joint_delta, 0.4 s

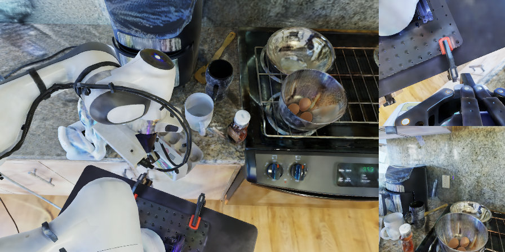R joints -58 -77 72 -162 62 76 -19, 214 87 97, -35 15 -93, 39 92 0, 0. Camera 32 -130 798, 43 14 -89, 32 -95 0

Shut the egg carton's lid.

R509484494498503499505501
